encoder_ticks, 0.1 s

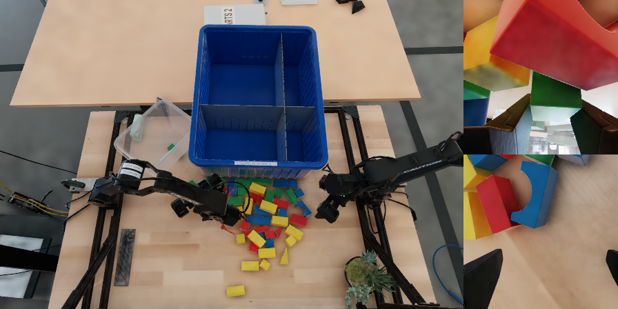R joints 10 44 18 -39 -7 54, -52 -288 52, -20 38 -90, 70 -59 -40, 80. L joints -11 128 83 -78 -32 35, 37 164 34, 61 35 -71, -55 83 -6, 28. Camera -304 22 1037, 42 0 -91, -2 -100 -1
2167,2554,2257,1602,1973,2661,80,1928,3509,2995,1163,1681,2442,28

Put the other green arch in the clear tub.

2167,2554,2257,1602,1973,2661,80,1925,3485,3015,1121,1682,2437,0
